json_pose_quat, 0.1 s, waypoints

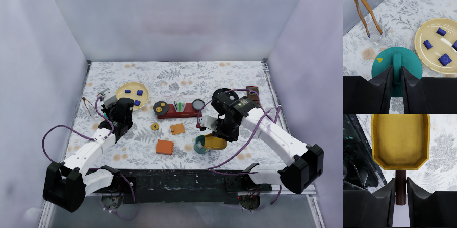R 163 -210 162, 1 8 -100, 98 -18 0, 16. L 304 314 171, 73 57 -39, 62 -79 0, 12. Camera -174 26 968, 50 1 -87, -1 -100 -2
{"right": {"position": [0.163, -0.210, 0.162], "rotation": [0.025, -0.769, -0.639, -0.029], "gripper": 0.016}, "left": {"position": [0.304, 0.314, 0.171], "rotation": [0.182, -0.788, -0.270, -0.523], "gripper": 0.012}}

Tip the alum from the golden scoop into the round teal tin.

{"right": {"position": [0.172, -0.205, 0.183], "rotation": [0.028, -0.767, -0.640, -0.032], "gripper": 0.000}, "left": {"position": [0.304, 0.315, 0.172], "rotation": [0.182, -0.786, -0.272, -0.524], "gripper": 0.000}}
